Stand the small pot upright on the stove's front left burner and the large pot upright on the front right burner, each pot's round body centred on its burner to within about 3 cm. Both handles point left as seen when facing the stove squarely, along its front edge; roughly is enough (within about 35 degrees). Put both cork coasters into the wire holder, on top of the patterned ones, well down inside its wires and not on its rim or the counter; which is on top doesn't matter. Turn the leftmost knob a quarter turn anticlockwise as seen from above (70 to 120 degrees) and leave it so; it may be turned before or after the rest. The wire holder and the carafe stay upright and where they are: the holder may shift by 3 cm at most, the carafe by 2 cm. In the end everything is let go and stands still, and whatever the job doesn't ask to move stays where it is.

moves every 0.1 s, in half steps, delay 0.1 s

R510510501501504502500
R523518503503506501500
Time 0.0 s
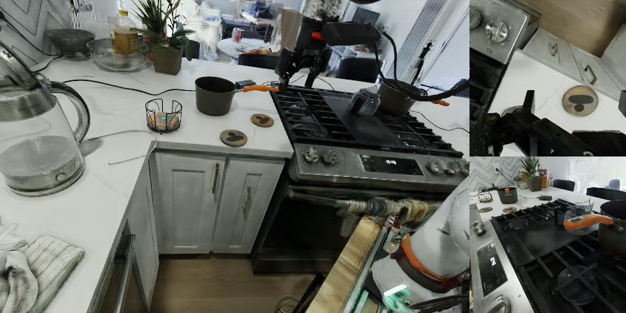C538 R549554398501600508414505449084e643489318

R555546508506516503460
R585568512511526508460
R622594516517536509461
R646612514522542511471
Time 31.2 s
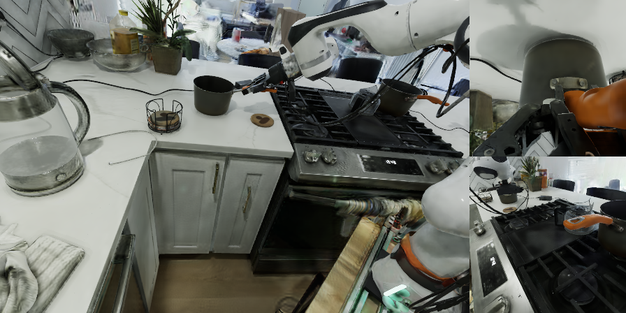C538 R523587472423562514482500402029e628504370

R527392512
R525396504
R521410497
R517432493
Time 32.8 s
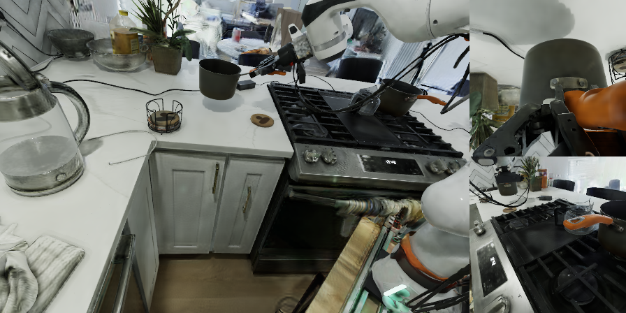C538 R527571474422562514483500402029e630500364

R499506503
R497504504
R497502504
R497502504
R497502504
R497500504
R497500504
R497498504
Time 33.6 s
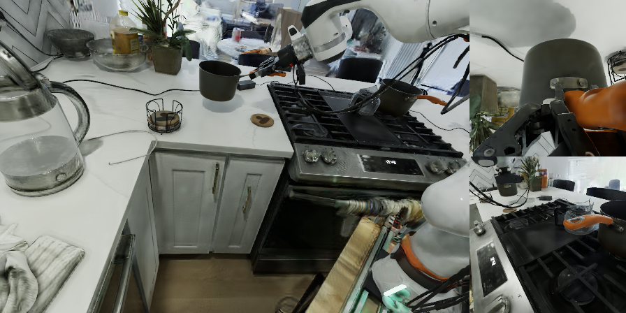C538 R527572474423562514482500402029e630500364

R497498504
R503498498501504502490
R511496491501510502490
R531494473501526502490
R547492453503538501490
R568488425503552498490
R584484404502562495490
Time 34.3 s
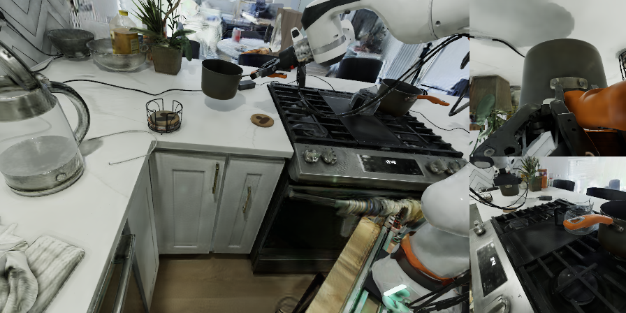C538 R529572474423560523470499404029e629498359

R591484393501568493490
R597484390501572493490
R593486397501572493490
R589488406500570496490
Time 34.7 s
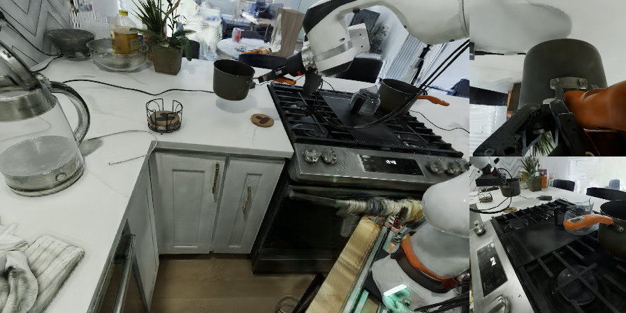C538 R539570461438561550438500422029e628492339

R579488421501564497490
R573488434502560499490
R569488447503558498490
R568488454505558497490
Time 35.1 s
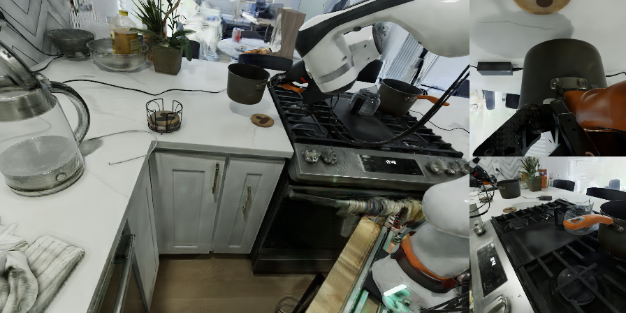C538 R545570452453562563420499441029e625491325

R574492460506562494490
R580494462507566492490
R583498467508570489490
R587494471508574486490
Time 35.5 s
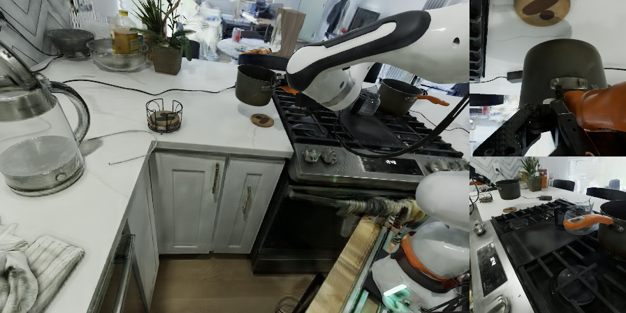C538 R548570446468563570407495463029e612497306

R591482483514580485490
R591468490520582482490
R590458500524584482490
R582454507526584481490
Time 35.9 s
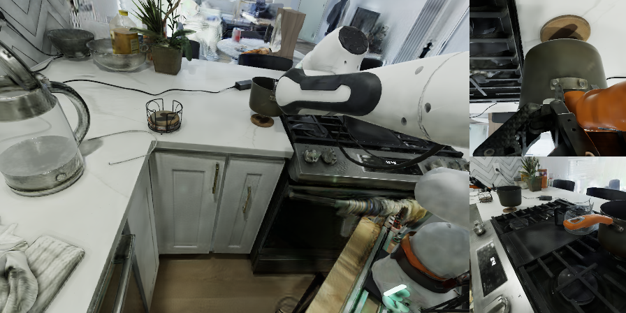C538 R555575440494569572400496495029e593519285

R578460516523584485490
R577468523520584486490
R578472532517582490490
R576472537516580491490
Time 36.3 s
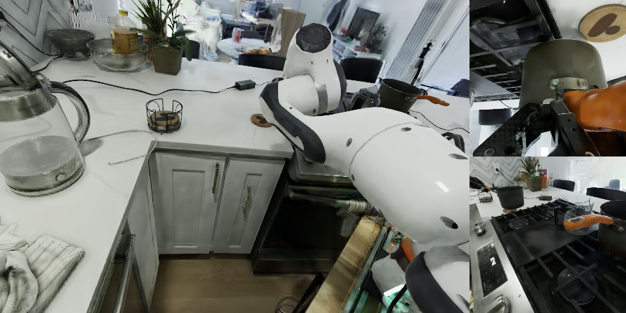C538 R562574439526566571405502532029e579543280

R576472542516580491490
R576474545513578490490
R574478546511576491490e446522616
R574480546511572491490e454506622
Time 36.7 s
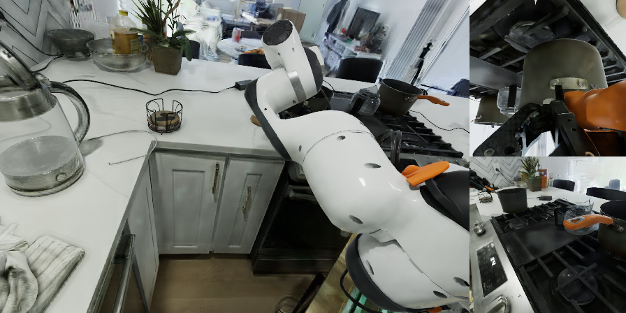C538 R571575443552564557424502565029e569553291

R564488540509560492490
R554496531508548493490
R539504520506532494490
R528508509504522495490e494490531
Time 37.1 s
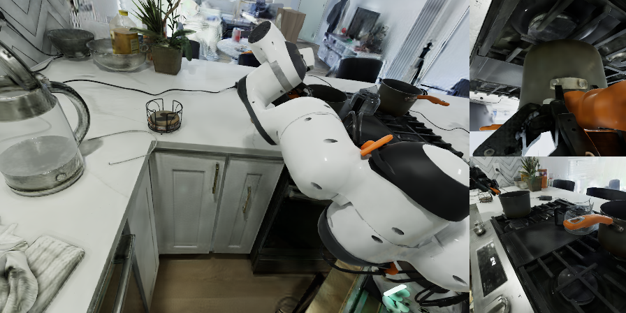C538 R578578449566562542445502583029e564555304

R522504502504514495490e500488512
R519500496504510495490
R519492496503508496490
R519494496501506497490
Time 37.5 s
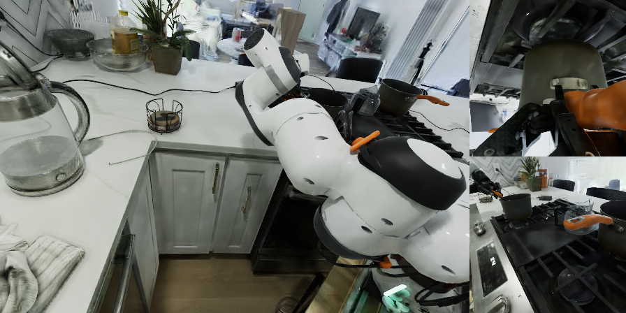C538 R579581450569560540449502586029e563556308

R519492496501506497536
R520492495502506499536
R519490496500506500536e506470499
R514492497500506504527e507466501
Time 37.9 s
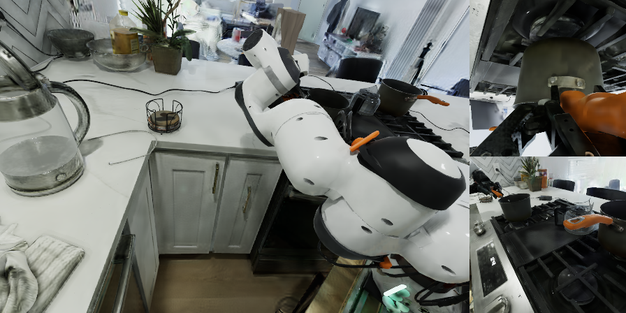C538 R579581450570559540450502586042e563556308

R511494496499504507519
R506496494499504510510
R509496495498504508500
R510496494498504508500
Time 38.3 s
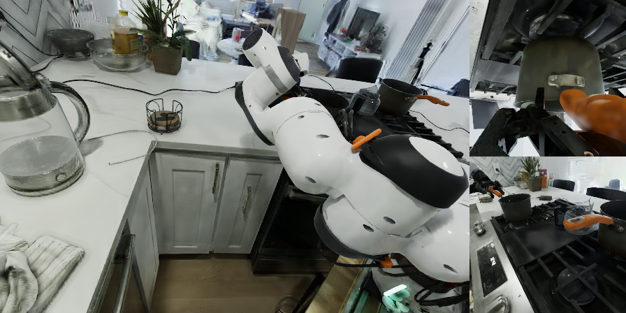C538 R579580450570559540450501587065e563555308

R513498495497504506500
R513498495498504505500
R513498495498504505500
R513498495498504505500
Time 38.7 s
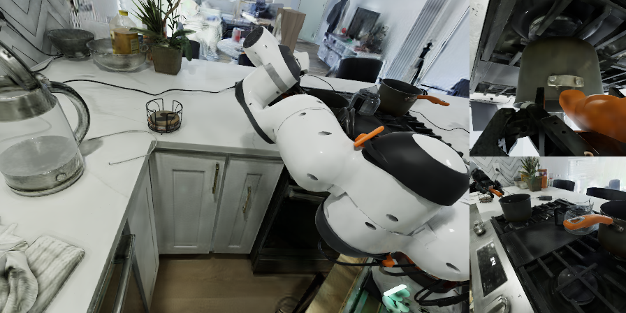C538 R579580450570560540450501587065e564553308

R513500495497504504500
R511502496
R509504495
R504504495
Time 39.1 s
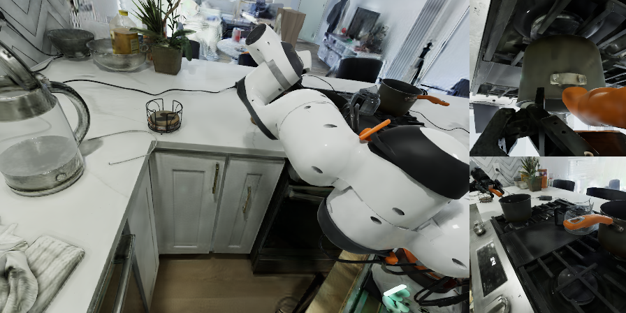C538 R580579450569561538451500587065e564551308

R501504497
R499504498
hold
hold
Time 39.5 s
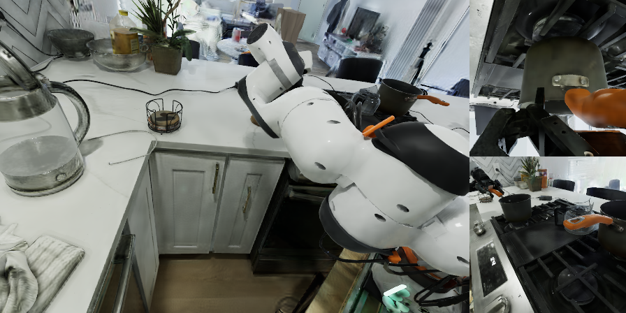C538 R580580449569562538451501587065e564550308

hold
R503498501
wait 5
R500490500
R498484501
R495462498
R489444497
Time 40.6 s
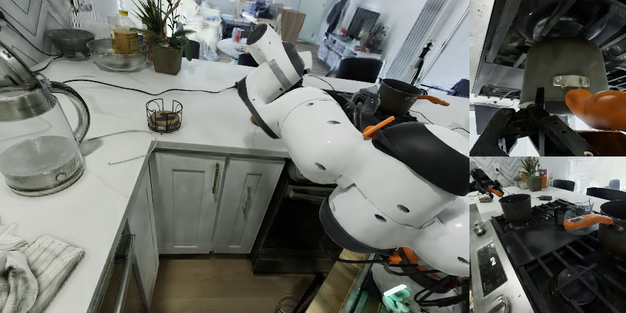C538 R580579449569562538452501587065e564550308

R468422493497498504500
R451412486493498508500
R413414485486496515489
R384422485479494523489
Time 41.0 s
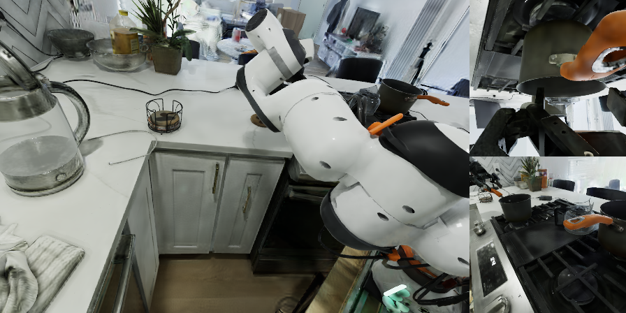C538 R577569448568561540451498587064e565548308

R356450494472492532493
R338474502469492538500
R341522516466492542500
R347558526467492544500
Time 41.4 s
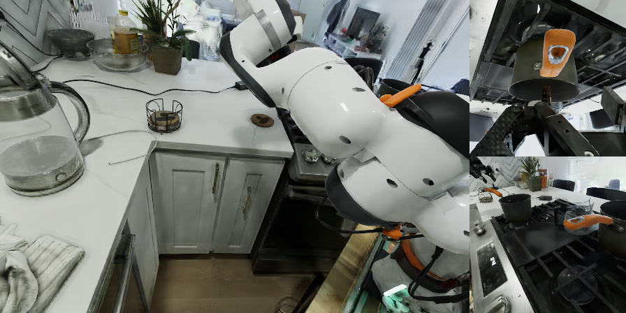C538 R558563446559572537447500585054e567540315

R385598540467492544500
R417622549468492541500
R466636558468492541500
R498638570471490542500
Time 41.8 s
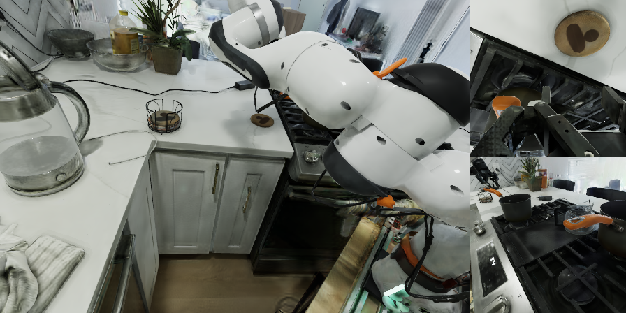C538 R543578452543586528444501583054e568537327

R525622569474490540500
R542608562477490536500
R533576541482490529500
R518550524488492523500
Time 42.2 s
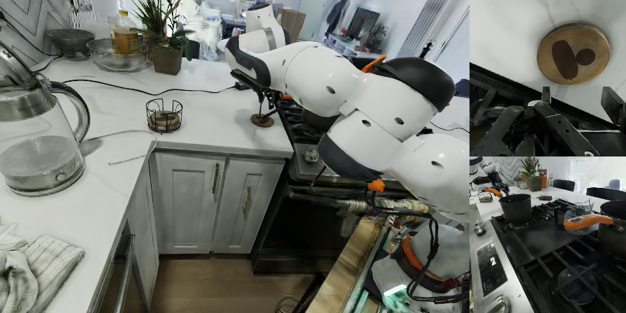C538 R549597464530594519442502582054e568537337

R498522508492492518500
R483508498494492515500
R478500494495494512500
R480498493495494512500
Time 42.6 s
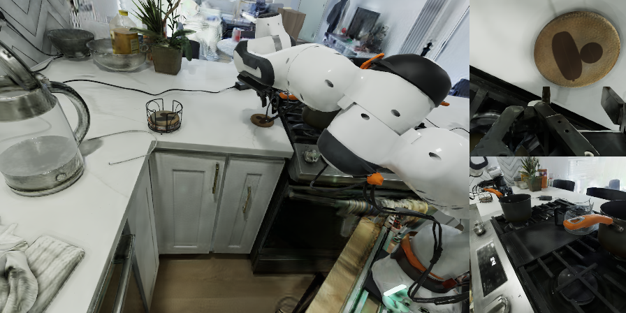C538 R552602466526595517441501581054e569537339

R481498495495494512500
R484500495494496510500
R489500497496496509500
R495500498497498506500
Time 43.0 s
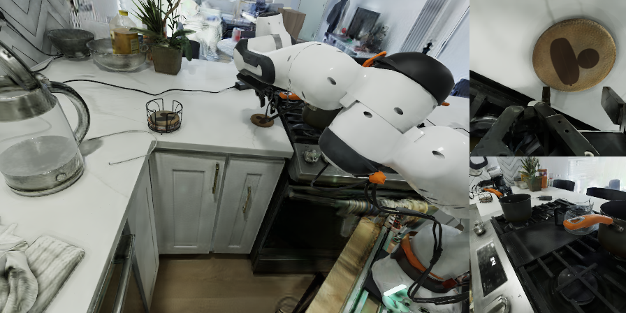C538 R550602466523596516440501580054e569536339

hold
hold
hold
R500502504
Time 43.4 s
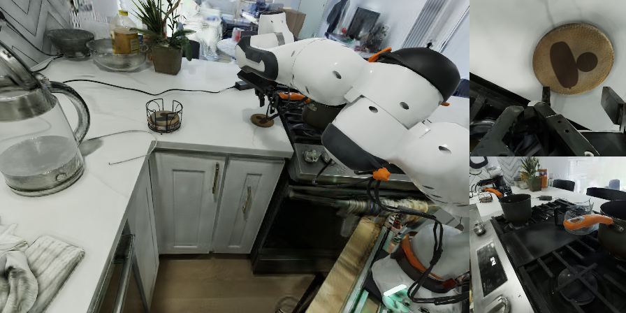C538 R550602465520597515439500579054e570534339

hold
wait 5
R506502506
R511506512
R529518523501502497500
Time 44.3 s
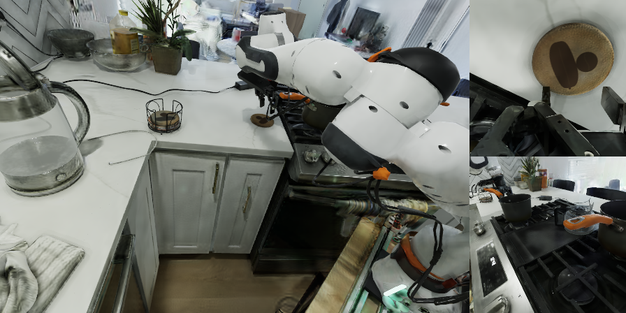C538 R550602465520597515439500580054e570534340

R544528533501504497500
R555540540
R561548544501506497500
R548550533
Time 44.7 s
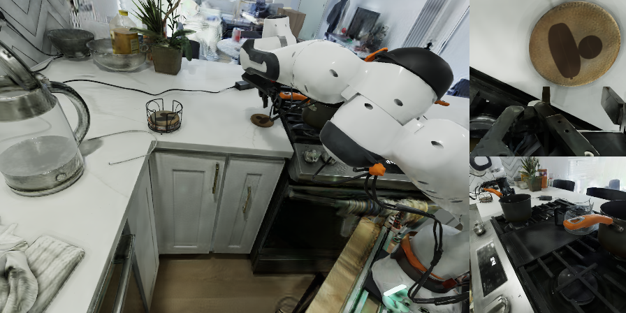C538 R555605470520597515441500581054e571535343

R535548522
R512540505
R497532495
R478522481502496499500
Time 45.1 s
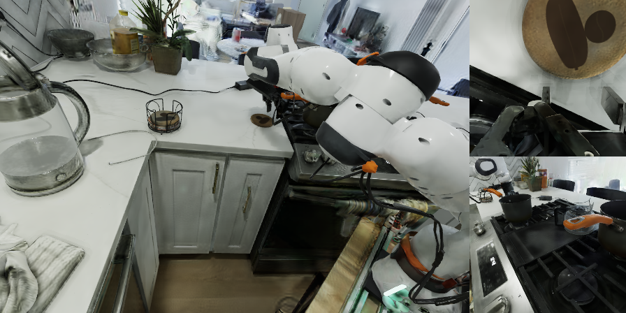C538 R560611474520597514442500582054e571537347

R464514472502494499500
R443506461503490498500
R429504451503486496500
R413504439503482496500
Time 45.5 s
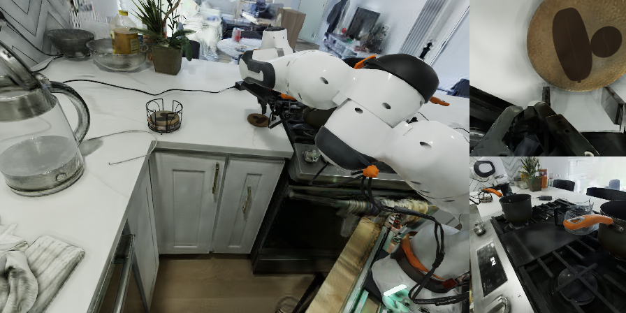C538 R553613470519597515439500579054e570538344

R403504430503478496500
R400504421503476496500
R399504415503474496500
R405504409503474496500
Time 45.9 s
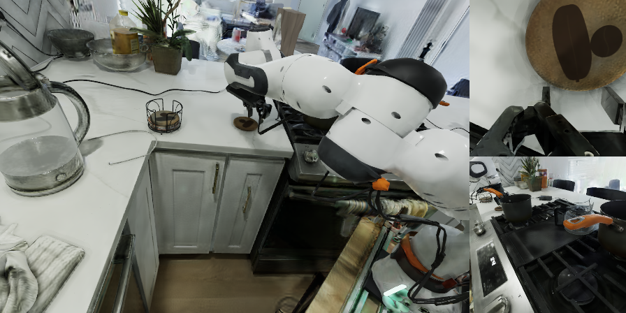C538 R537613460517597517430500572054e568538336

R411502408503472496500
R426502409503474496500
R437502414501476497500
R455502420501478497500
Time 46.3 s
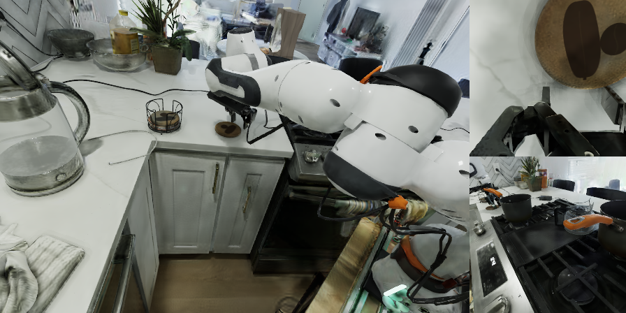C538 R521613446515597520421499562054e567538327

R465500426501482497500
R477498435501484497500
R484496443501486497500
R493494456501490497500
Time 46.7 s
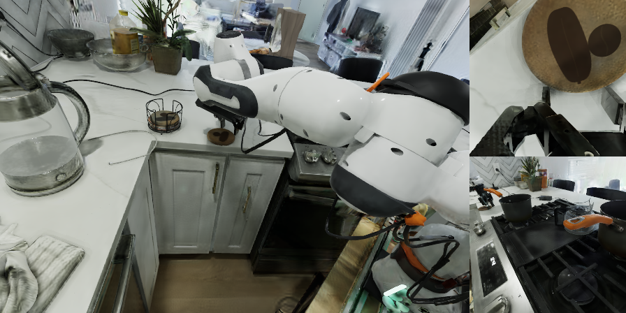C538 R512614435513597521416500554054e567538319

R501492465501492497500
R509492474
R513492481
R515492487
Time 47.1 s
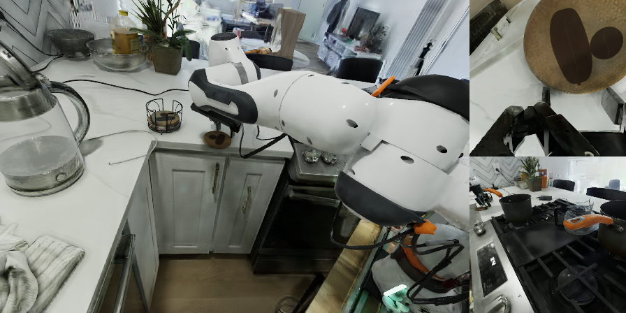C538 R509614431513597522414500550054e567538316

R517490490
R517490493
R516490491
R514492492
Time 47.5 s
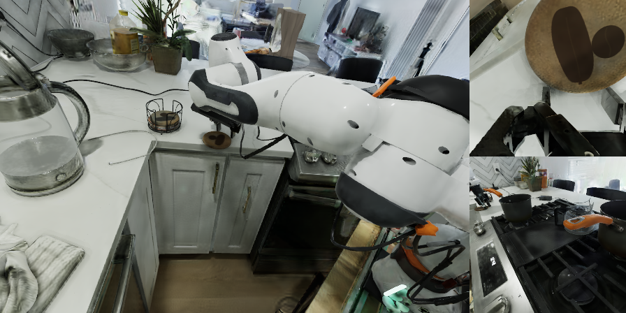C538 R510614430513597522413500550054e567538315

R509494492
R506498494
hold
hold
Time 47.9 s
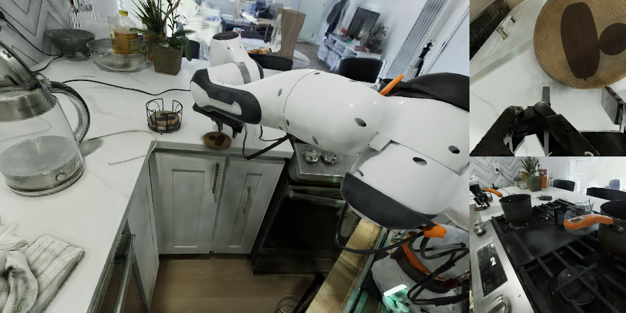C538 R511613429513597522413500550054e568536314

hold
hold
R497500504
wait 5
R499490503
R499482503501496497500
R500460496506484490500
R500442488508474482500
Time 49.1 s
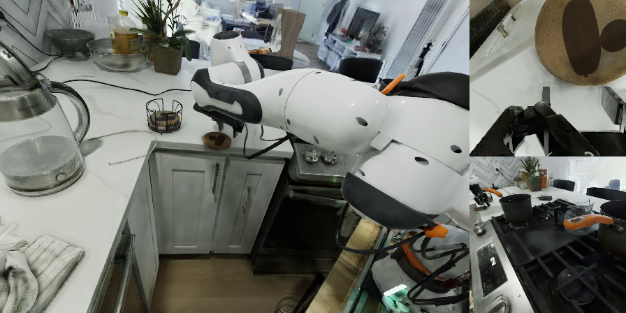C538 R512612430514596523413501549054e569536313

R499432470515456466500
R497428454520442454500
R498438439524430445500
R499448434527424439500
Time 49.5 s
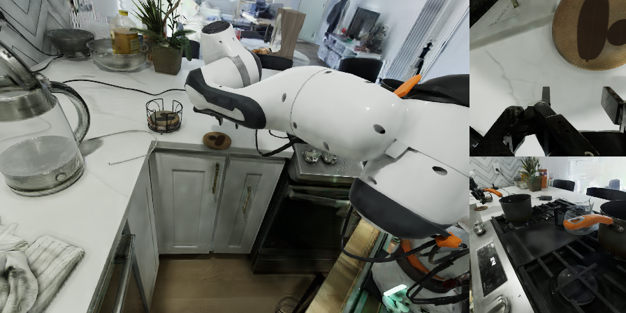C538 R511602427522591535405513527054e570535308

R506460437533420436500
R511470441537420435500
R512480445539420434500
R515484446539418434500
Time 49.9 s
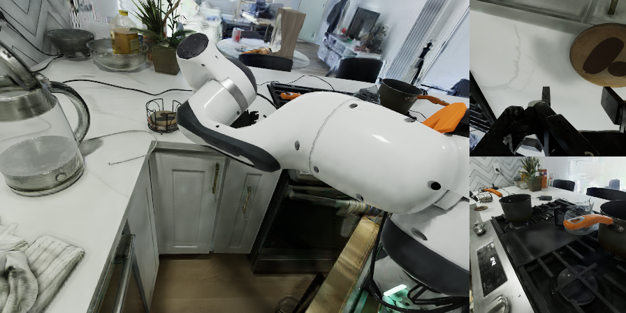C538 R509596416528577557409540490054e575537292

R516492447540418436500
R515498450540418436500
R516510454540420436500
R514522460540420436500
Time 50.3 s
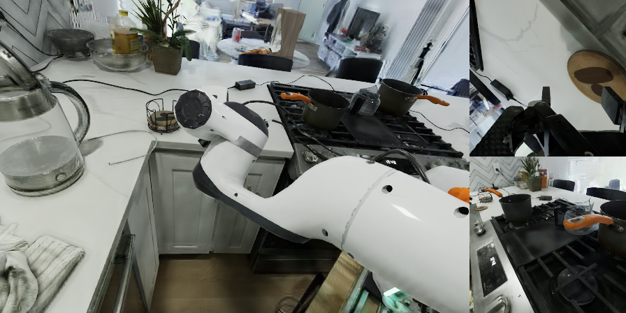C538 R508598406518558579437569464054e583543275

R510536474541420438500
R508544486539420439500
R508544509537428447500
R506542527534438454500
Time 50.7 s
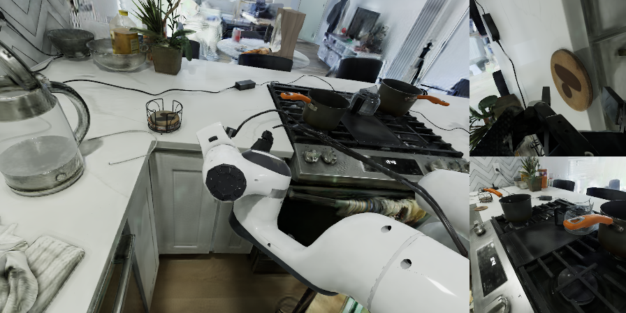C538 R506606400496541591480589459054e590550264

R502530545527456466500
R496520555519472478500
R489508559514486488500
R487500558510492494500
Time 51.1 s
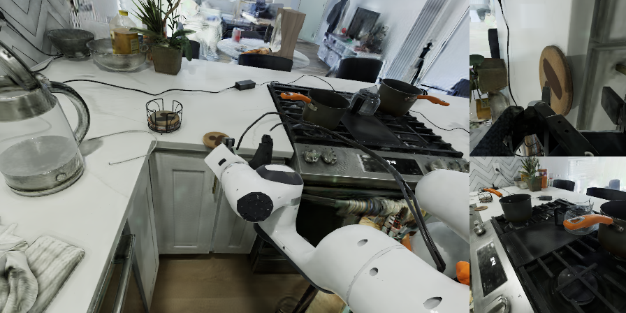C538 R507614404481534592506594466054e588557264

R486494545509496500500
R485492534505498502500
R487490521505500502500
R489490513
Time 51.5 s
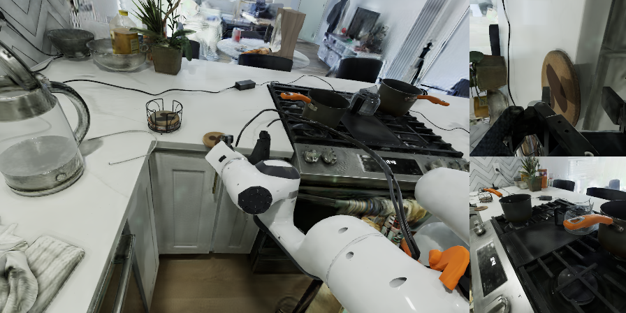C538 R506615410480533592508594468054e584559267

R492490509
R494490510
R496490509
R497490511
